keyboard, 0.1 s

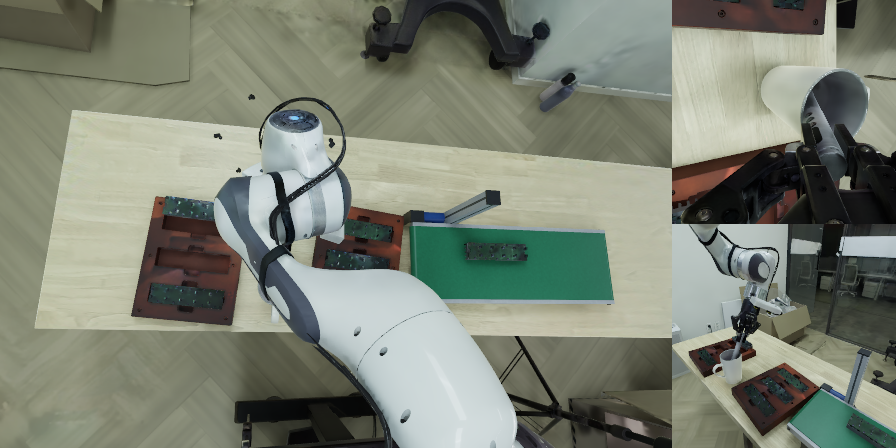R 39 825 101, 1 90 -44, -10 -44 -89, 21. Camera 1004, 18 96 20, 98 -18 0

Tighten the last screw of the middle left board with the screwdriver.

> r16 s2 i1 x21
